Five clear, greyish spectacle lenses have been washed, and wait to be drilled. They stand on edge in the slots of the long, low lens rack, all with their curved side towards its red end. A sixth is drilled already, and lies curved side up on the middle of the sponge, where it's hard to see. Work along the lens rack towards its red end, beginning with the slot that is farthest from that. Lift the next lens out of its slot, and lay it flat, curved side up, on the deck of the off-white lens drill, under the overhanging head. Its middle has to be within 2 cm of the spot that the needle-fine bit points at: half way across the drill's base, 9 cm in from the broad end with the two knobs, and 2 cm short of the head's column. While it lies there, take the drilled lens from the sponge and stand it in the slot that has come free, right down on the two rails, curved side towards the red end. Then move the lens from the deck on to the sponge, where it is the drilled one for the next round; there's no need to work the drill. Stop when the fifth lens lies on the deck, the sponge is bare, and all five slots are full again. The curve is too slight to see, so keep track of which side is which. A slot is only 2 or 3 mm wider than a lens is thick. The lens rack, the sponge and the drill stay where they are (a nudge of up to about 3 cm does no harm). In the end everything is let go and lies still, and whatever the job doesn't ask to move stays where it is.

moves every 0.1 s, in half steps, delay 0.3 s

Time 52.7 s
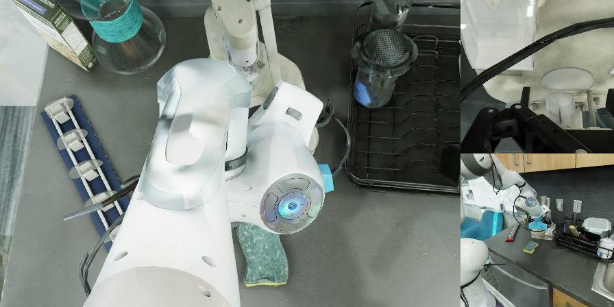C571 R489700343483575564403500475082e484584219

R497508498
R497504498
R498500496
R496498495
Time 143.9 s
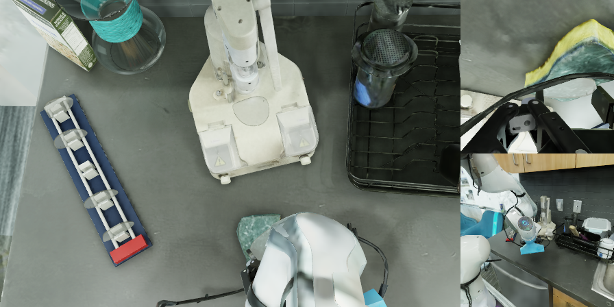C571 R493710290463577552419500442056e503571192

R434470514473532538490
R437474517473532538490
R438476519472534537490
R439480520472534537490
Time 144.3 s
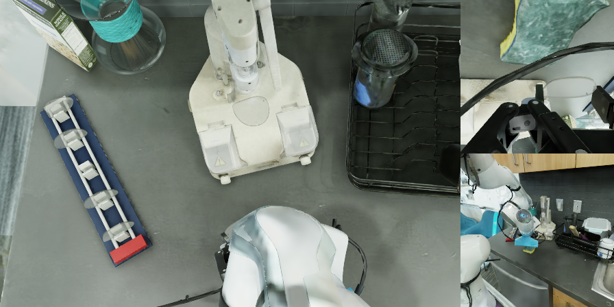C571 R483703293456574552413479456056e507571187

R440484519470534535490
R442488520470534535490
R441490522470534535490
R443492523468534534490
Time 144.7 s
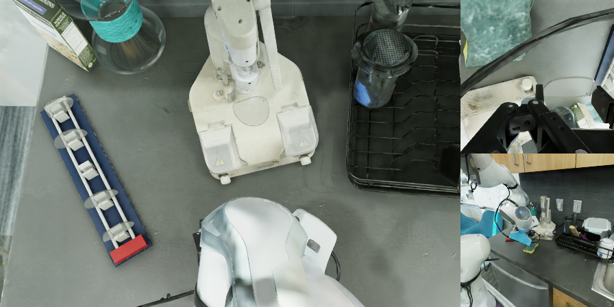C571 R475700296452572551412458476056e506571188

R442492524468536534490
R442492524468536534490
R442490524470538533490
R442490524470540533490
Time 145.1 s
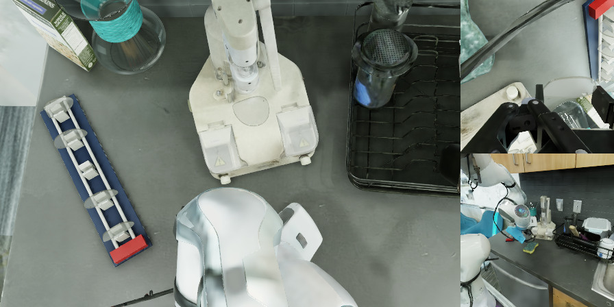C571 R468698299449570549419442498056e503571190

R442490524470540533490
R443490525470540533490
R446490525470542533490
R446490525470542533490
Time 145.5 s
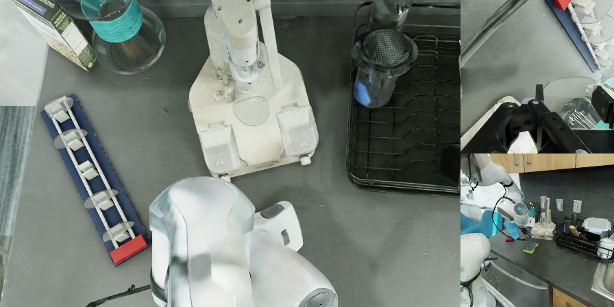C571 R460697302447569549430432521056e499571192

R446492525470542533490
R446492525471542531490
R446492525471542531490
R446492525471544531490
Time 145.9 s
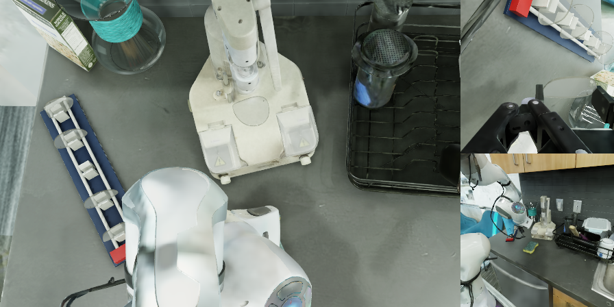C571 R453696305446568550448427543056e494572194

R449492524472544529490
R451492525472544529490
R452494524472544529490
R453494525472546529490
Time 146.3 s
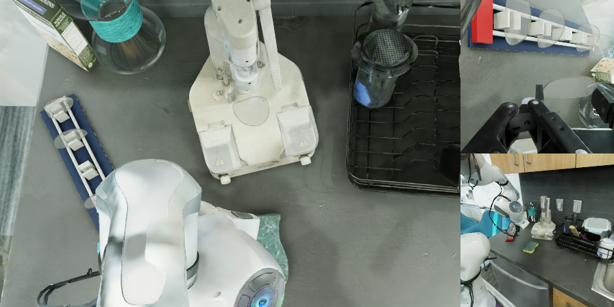C571 R446694308446566551470427562056e489573196

R453494525473546528490
R453494525473546528490
R453494525473546528490
R453494525472546529490
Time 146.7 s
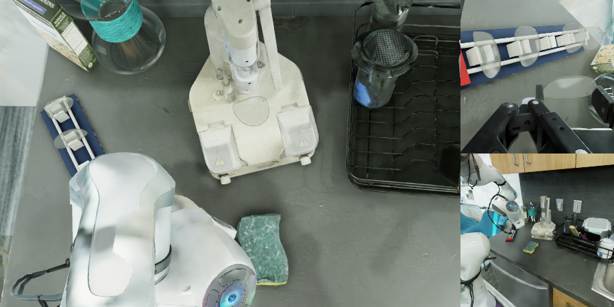C571 R439694311447565554494434575056e485574198

R455496526473546528490
R455496526473548528490
R456496524474548529490
R456498524474548529490e468516520
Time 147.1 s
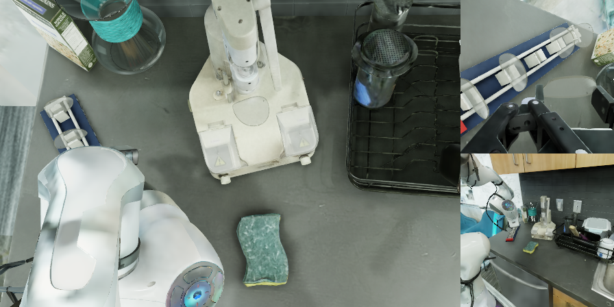C571 R433693313449565556519445581056e479575199

R456500524474548529490e468516520
R459500526476548530490
R463500531476548530490
R465504532476548530490
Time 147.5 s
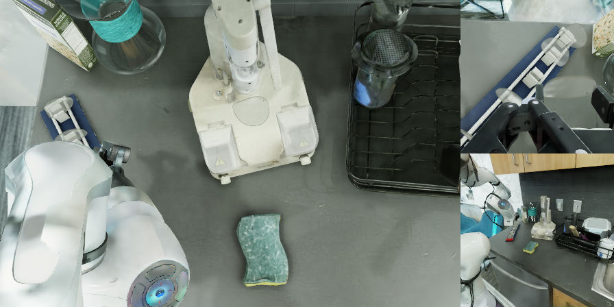C571 R426693316453566558543460581056e474577201

R466510531476550530490
R467514529478550531490
R478528524479548529490
R487536520481544526490
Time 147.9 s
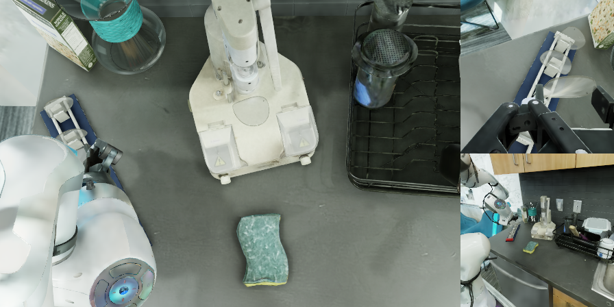C571 R420694318456566561565476572056e469580204

R495532516485536519490
R499528513489528514490
R501520513492522512490
R502514511494518510490
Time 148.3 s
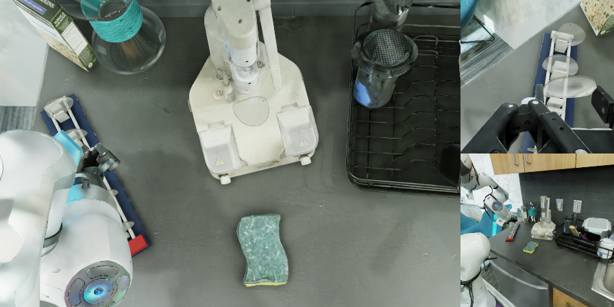C571 R416700320460567563580492559056e464583207

R503510509496516509490
R503502509497512508490
R502500508498510506490
R499502509498506506490
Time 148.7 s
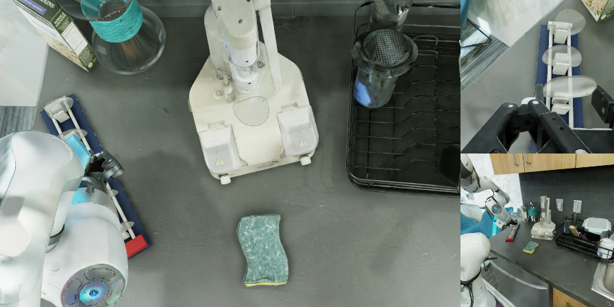C571 R417704320463568563584496553056e461586209

R497504508500506507490
R497504508500506507490e476508489
R497500508500506507490e479506489
R497496505500506504490
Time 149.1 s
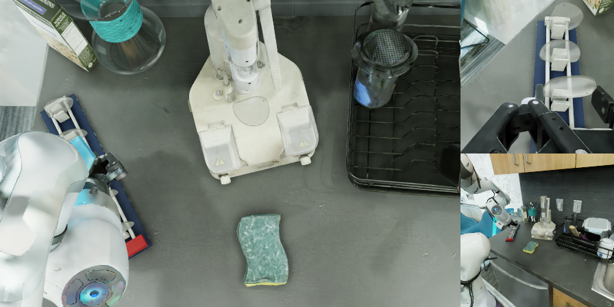C571 R417706321464568564585497552056e460587209

R496494500
R496490502
R501488506500504504490
R501490506
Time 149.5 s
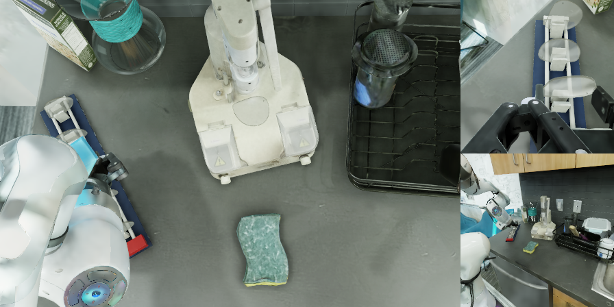C571 R417708321464568564586497551056e458588208

R501492503
R497496501
R497498498
R497498498
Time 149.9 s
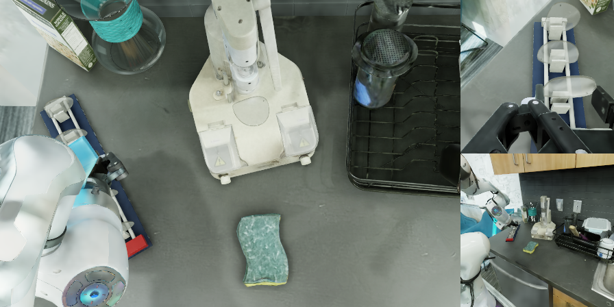C571 R417707322464567565587499549056e457588208

hold
hold
hold
hold
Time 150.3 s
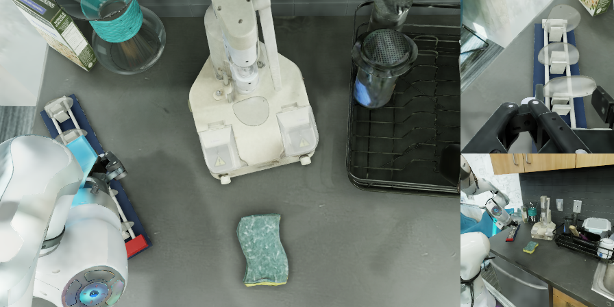C571 R417706322464567565587499549056e457588208

R501508498
R501518498
R501528498
R502534497
R504538498
R504530498
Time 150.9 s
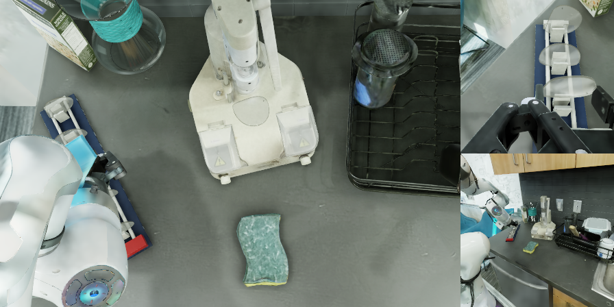C571 R416707322463567565587499550056e457588208

R504528498
R504526498e474516493
R504522498e472514492
R504524498
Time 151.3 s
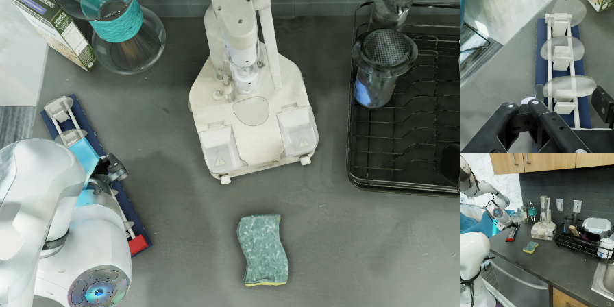C571 R416710322463567564586499551056e455590208

R504528498
R504528498
R503528499
R503528499
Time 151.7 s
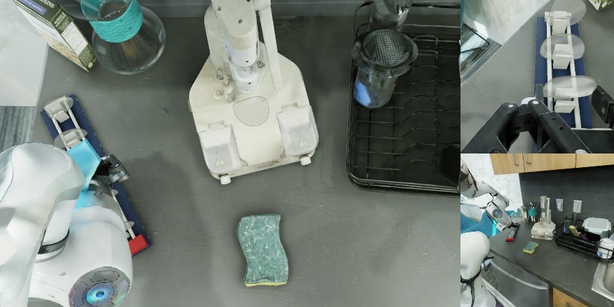C571 R416711322463567565587499550056e453590207

R503528499
R503528499
R503528499
R503528499
R503528499
R504518498
R505508496
R505502496
R506498494
R506496494
R506496494
R506500494
R506504494
R506510494e485506490
R506516494e480510490
R504518493
R503526492
R505528496
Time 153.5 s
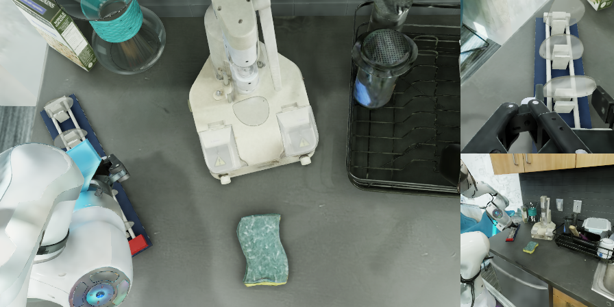C571 R416710322463566565587500550056e452591207

R507524497
R508518498
R508514498
R507510500
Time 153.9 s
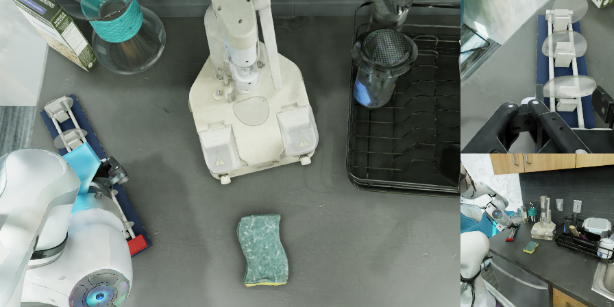C571 R416712321463567565587499550056e451591206

R506510499
R506510499
R504508498
R502506497
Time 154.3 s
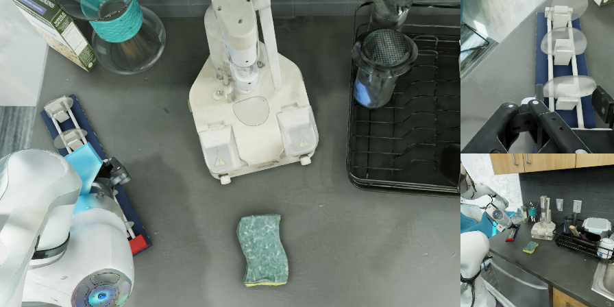C571 R416713322463567565587499550056e450592206

hold
hold
hold
hold
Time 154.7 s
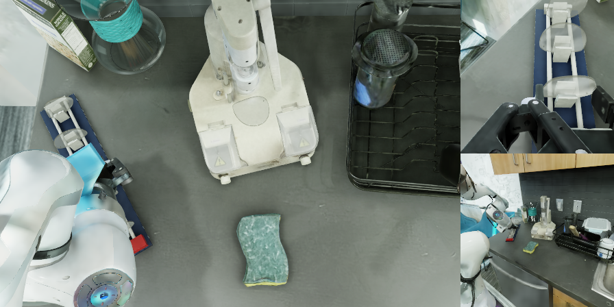C571 R417714321464567565587499550056e449592206

R501498498499500502526
R501498498499500502526
R501498498499500502526
R501498498500500500520
R497482501500500500507
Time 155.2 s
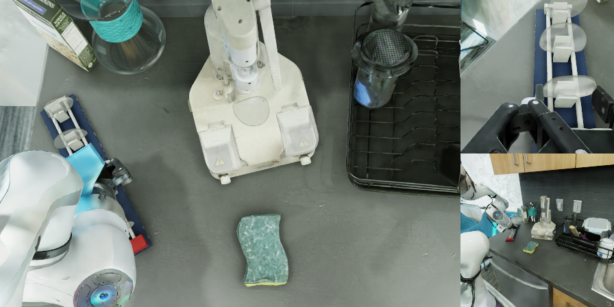C571 R417714321464567565587499550062e449593206

R497466501
R497440501500490496500
R497414501502482489500
R498406499502470482500e570448488
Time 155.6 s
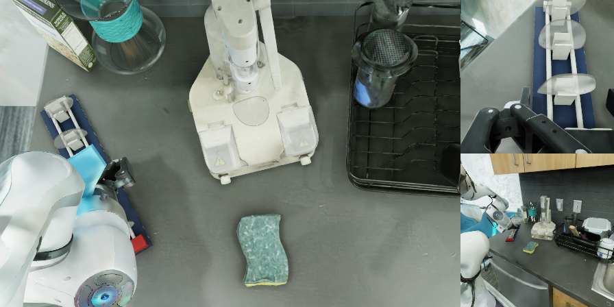C571 R417714321464567565587499550082e450592206

R497408498502462478500
R502420494503458476500
R505436492505456474500
R514446493506454473500
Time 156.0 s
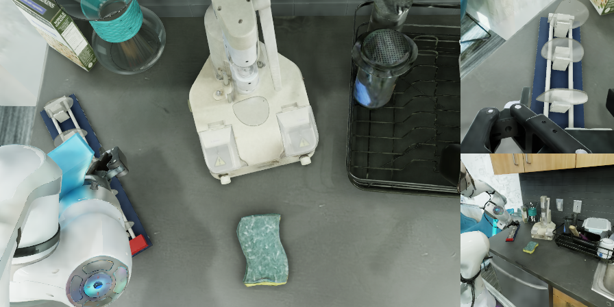C571 R416705322462570560580492560082e455588205

R522450495507452471500
R527456496507452474500
R529458495508452477500
R534462498510452478500
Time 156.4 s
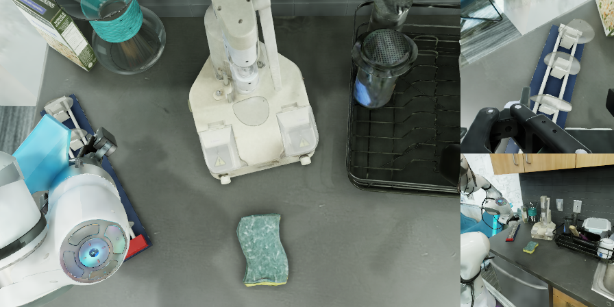C571 R418698322460575553561480576082e462583204

R539464502511450476500
R543466504512448477500
R543468504515446476500
R546470506516446475500
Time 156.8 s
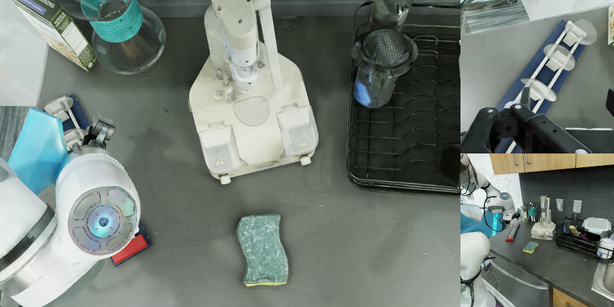C571 R422695322459579545539471587082e468580204

R546470506518444476500
R545472508518444476500
R545472508520444477500
R548472510520444477500
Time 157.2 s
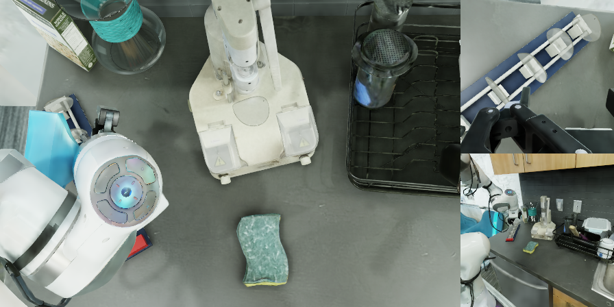C571 R429694322459582539513463592082e472579204

R548474510521444478500
R550474511522446476500
R550476511524446477500
R550476511524446477500
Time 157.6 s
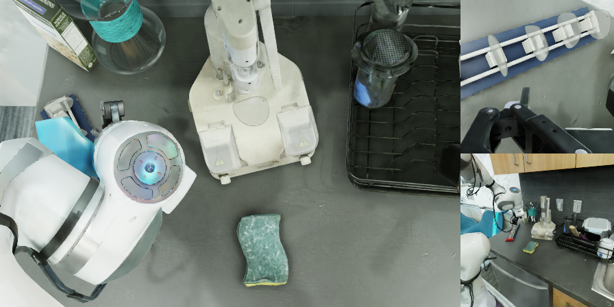C571 R436693323459585534485457589082e475578204

R553478510524444477500
R555478511524446477500
R556478512527446477500
R556478512527446477500
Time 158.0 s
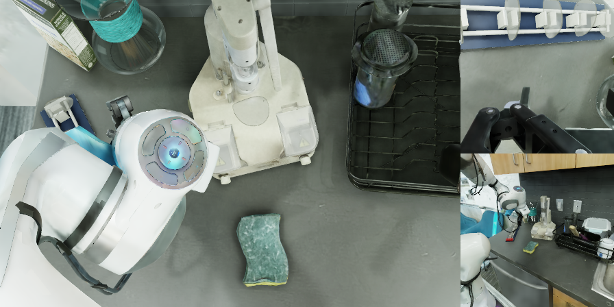C571 R444693324461586533459452578082e477578205

R556478512528446478500
R556478512530448476500e540490497
R558478513530448476500
R560478514532450476500
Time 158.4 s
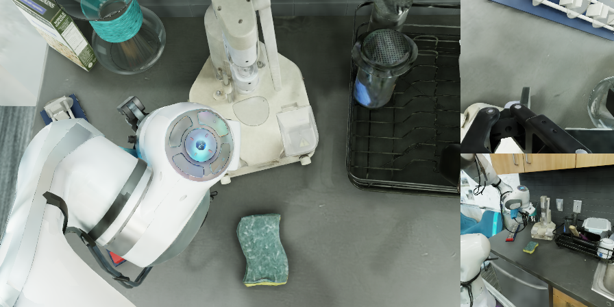C571 R452694326463587533437450560082e479578206

R560476517535450475500
R560478517536452473500
R557478518536456473500
R556480520539458473500
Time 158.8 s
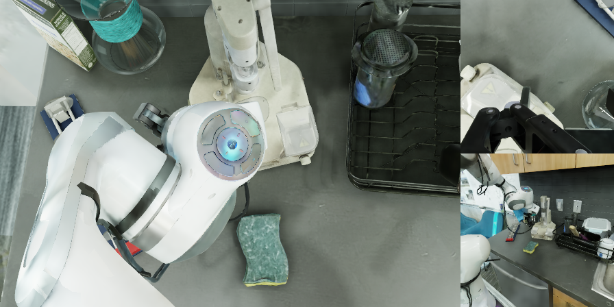C571 R461695327465587534420453537082e482577207

R555480521539460473500
R557480522540462471500
R560480524541462469500
R562482526540466467500
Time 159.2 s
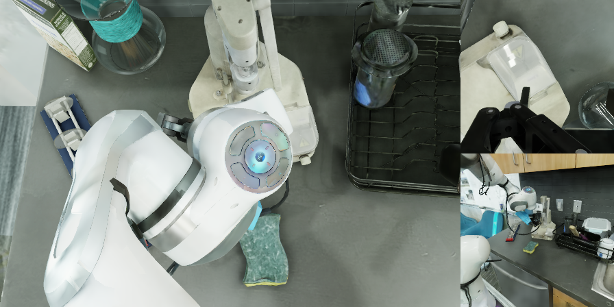C571 R471695329469586541409461512082e484577207

R564484527540468467500
R563488528537472464500
R562492533535474463500
R555500545532480466500
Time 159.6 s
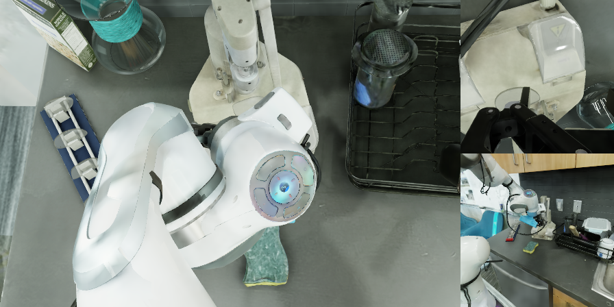C571 R480695331473582551404474490082e485577208

R543506556527486470500
R530506557518490476500
R518512557513494480500
R509516553510498485500
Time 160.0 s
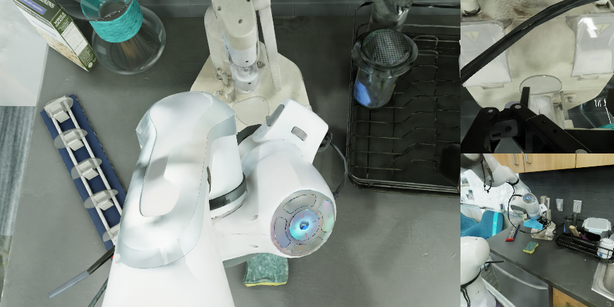C571 R487696333477576560403490477082e485578209

R504516550508498488500
R505510544506498490500
R506508539505498492500
R505506537507498493500
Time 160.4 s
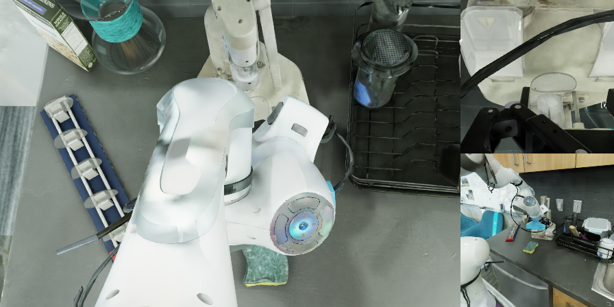C571 R489699337480575563403496474082e483580213

R506506532506498494500
R504506531506498494500
R505506529506498494500
R505504529506498494500
